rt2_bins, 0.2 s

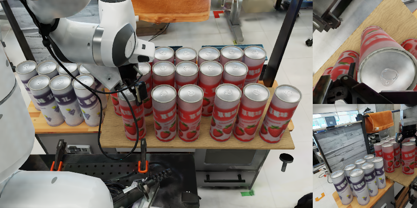R 478 -68 250, -1 0 -100, 70 71 0, 88. Camera -131 -209 908, 66 6 -75, 5 -100 -4

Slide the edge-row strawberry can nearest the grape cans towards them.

0 128 128 128 128 128 128 5
